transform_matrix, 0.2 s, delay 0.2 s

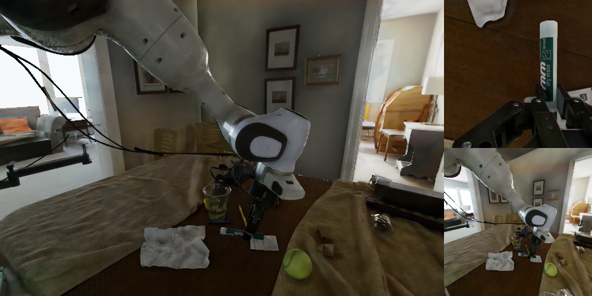R 593 -120 54, -17 23 -96, 85 52 -3, 18. Camera 203 -454 440, 64 72 -27, 75 -66 0
matrix: -0.493 0.853 -0.171 0.593 0.822 0.521 0.228 -0.120 0.284 -0.028 -0.958 0.054; gripper: 0.018

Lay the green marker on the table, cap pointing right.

matrix: -0.016 1.000 -0.009 0.556 0.952 0.018 0.307 -0.150 0.307 -0.003 -0.952 0.033; gripper: 0.000
